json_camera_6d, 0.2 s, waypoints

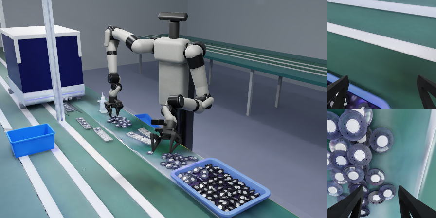R -327 39 2115, 1 94 33, -83 19 -52, 46. L -6 176 1384, -29 87 -41, -81 1 58, 89. Base. Camera 825, 0 -94 -34
{"right": {"position": [-0.327, 0.039, 2.115], "rotation": [0.556, 0.272, -0.786, -0.831, 0.190, -0.522], "gripper": 0.046}, "left": {"position": [-0.006, 0.176, 1.384], "rotation": [-0.506, -0.498, -0.704, -0.814, 0.006, 0.581], "gripper": 0.089}, "base": [0.000, 0.000, 0.000]}

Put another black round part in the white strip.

{"right": {"position": [-0.326, 0.039, 2.124], "rotation": [0.554, 0.280, -0.784, -0.833, 0.192, -0.520], "gripper": 0.047}, "left": {"position": [-0.006, 0.176, 1.384], "rotation": [-0.507, -0.498, -0.704, -0.814, 0.007, 0.581], "gripper": 0.089}, "base": [0.000, 0.000, 0.000]}
